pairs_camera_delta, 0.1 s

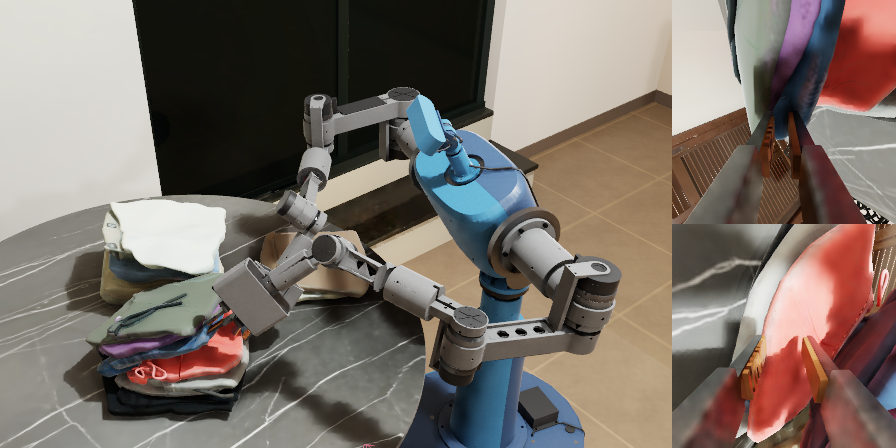R -208 238 1764, -57 82 3, -63 -41 -66, 27. L -252 203 1613, -80 53 27, 60 75 29, 9. Base. Head -18 59. Camera 1275, 0 -83 -56

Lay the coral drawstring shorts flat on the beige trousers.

R: position x=-5 y=+0 z=-3 rotation rx=-0.1 ry=+0.1 rz=+0.1 grip=-10 | L: position x=+0 y=+0 z=+0 grip=-9 | base forward=+0 left=+0 turn_left=-0.1 | head pan=+0.1 tilt=+0.0
